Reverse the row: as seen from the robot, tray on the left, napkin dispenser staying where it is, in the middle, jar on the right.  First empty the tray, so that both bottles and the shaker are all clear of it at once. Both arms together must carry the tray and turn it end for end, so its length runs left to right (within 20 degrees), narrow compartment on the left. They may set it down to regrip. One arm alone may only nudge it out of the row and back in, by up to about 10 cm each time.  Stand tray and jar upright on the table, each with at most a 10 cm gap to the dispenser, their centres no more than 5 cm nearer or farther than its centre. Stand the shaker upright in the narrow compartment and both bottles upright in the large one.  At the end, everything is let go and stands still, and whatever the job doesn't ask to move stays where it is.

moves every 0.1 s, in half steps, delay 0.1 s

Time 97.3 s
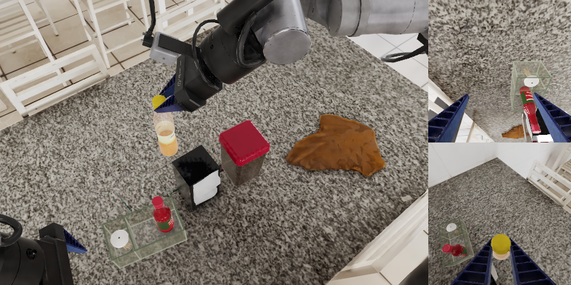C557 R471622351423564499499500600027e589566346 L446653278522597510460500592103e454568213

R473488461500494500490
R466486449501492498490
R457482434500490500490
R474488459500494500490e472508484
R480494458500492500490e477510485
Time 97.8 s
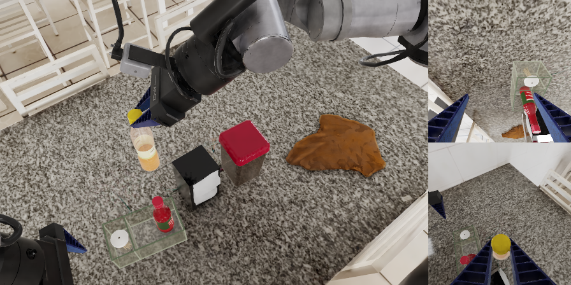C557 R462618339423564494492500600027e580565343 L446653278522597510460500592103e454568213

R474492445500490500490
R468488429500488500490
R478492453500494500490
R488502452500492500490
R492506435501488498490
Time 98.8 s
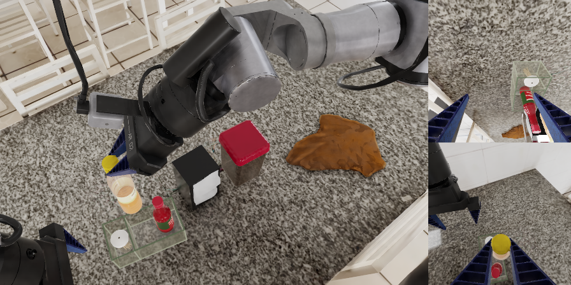C557 R457619313425564482476500597027e572567337 L446653278522597510460500592103e454568213

R523548453500488500490
R520560473500492500490
R512570489
R504572491
R501574496
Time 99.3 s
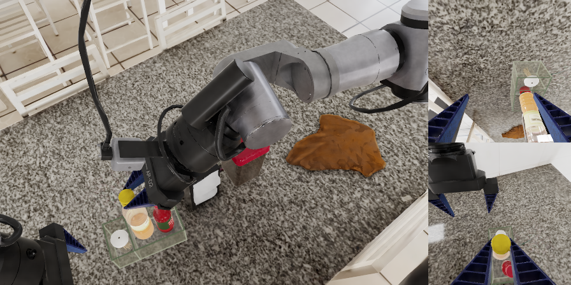C557 R461632305426564477469499595027e575575336 L446653278522597510460500592103e454568213

R502576497
R502548497
R502530497
R498522496
R501520496
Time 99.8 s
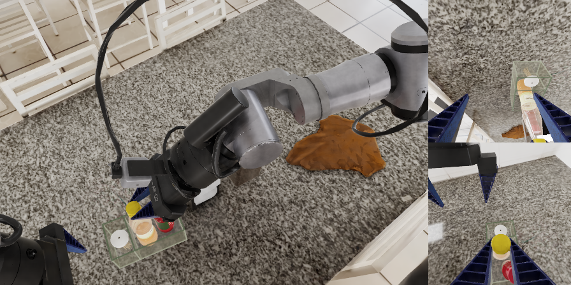C557 R461645305427564477469499595027e575580332 L446653278522597510460500592103e454568213

R501510496
R499502494500500500525
R500500493500500500525
R503486495500498500517
R507472497e502478518
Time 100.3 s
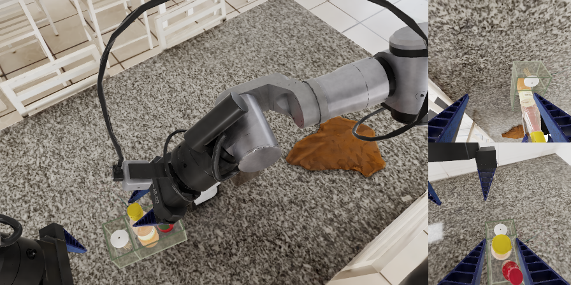C557 R462646304427564477470500595049e575580332 L446653278522597510460500592103e454568213

R512440508e511466531
R518420505
R511446502
R501482498
hold
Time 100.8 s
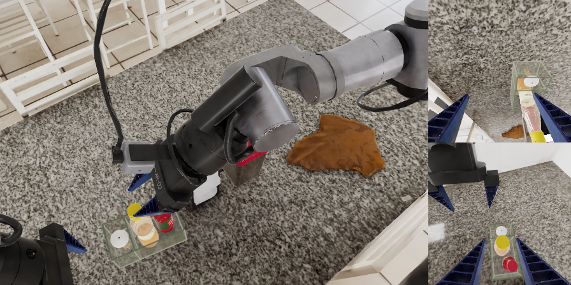C557 R464634305427564476469500595050e578575337 L446653278522597510460500592103e454568213

hold
R529504507501504498540
R554508512501508498540
R569512514500508500539
R571510508498506499520
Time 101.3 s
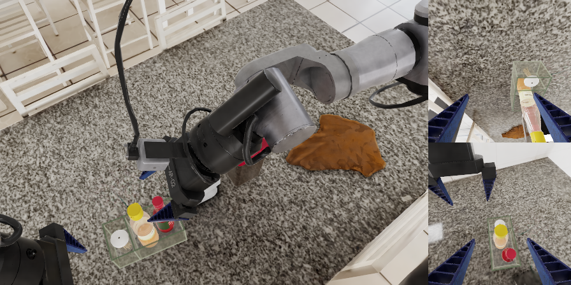C557 R471634307426564480473499596089e584576340 L446653278522597510460500592103e454568213

R573510512498508499509
R546502506
R548504507500504500500
R559504512500508500500e563522503
R573512516500510500500e577524500
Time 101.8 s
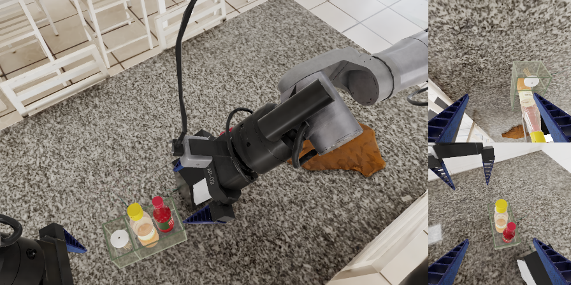C557 R486636311425564484479499598103e598579344 L446653278522597510460500592103e454568213

R547504505
R548504507498504499500
R559504512500506500500
R572510518500510500500
R548506507497506501500
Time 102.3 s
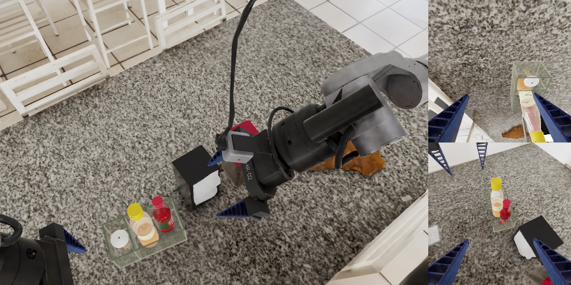C557 R502638314424564489485499599103e614581344 L446653278522597510460500592103e454568213

R547506509500506500500
R558504514500506500500
R572510514498508499500
R547504509499506502500e554504483
R546504506499506502500e554502480
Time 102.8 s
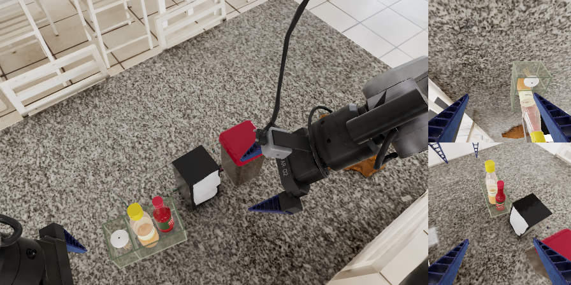C557 R516640318424564493491499600103e630580342 L446653278522597510460500592103e454568213

R559504512500508500500
R568508516500508500500
R545504508499506502500
R539506506498506499500
R536502507
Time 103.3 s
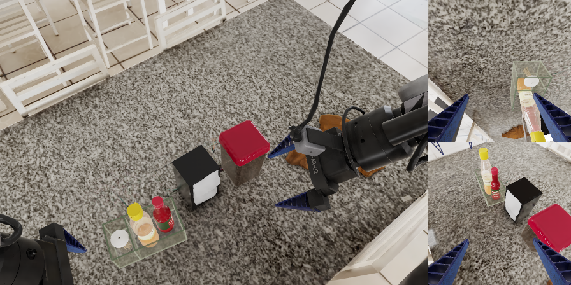C557 R529642320423564498496500600103e644578337 L446653278522597510460500592103e454568213

R535504509500504500500
R526502508e530494484
R521502504500504500500
R518500505
R515500503
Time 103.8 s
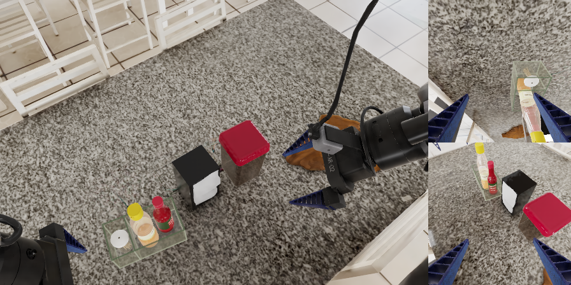C557 R536643322423564500499499600103e651575334 L446653278522597510460500592103e454568213

R514500504500502500500
R512500503
R512502503
R509500504499502502500
R507500504
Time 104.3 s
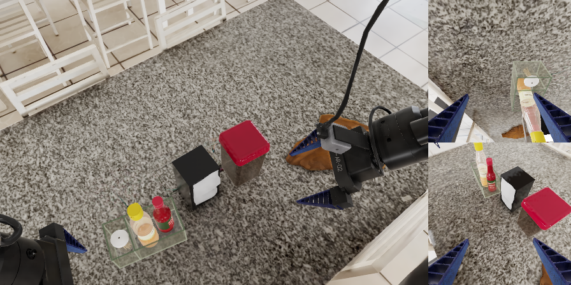C557 R540643323423564500500500600103e654573333 L446653278522597510460500592103e454568213

hold
hold
hold
hold
hold
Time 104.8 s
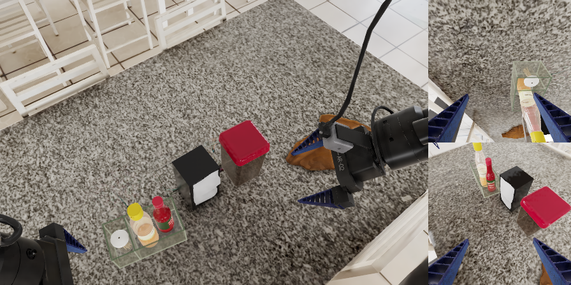C557 R541643323423564501501500600103e654572332 L446653278522597510460500592103e454568213

hold
hold
hold
hold
hold
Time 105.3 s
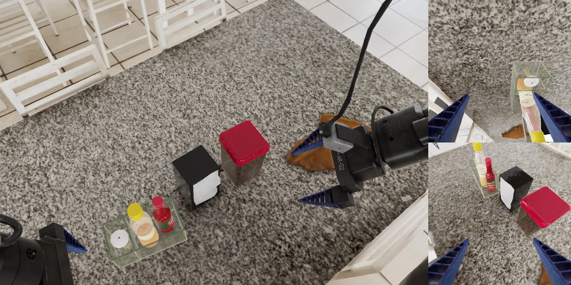C557 R541643323423564501501500600103e654572332 L446653278522597510460500592103e454568213

hold
hold
hold
hold
hold
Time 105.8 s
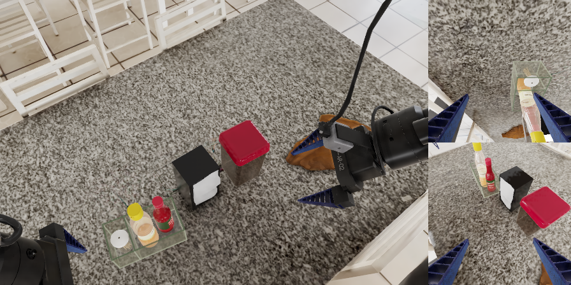C557 R541643323423564501501500600103e654572332 L446653278522597510460500592103e454568213

done
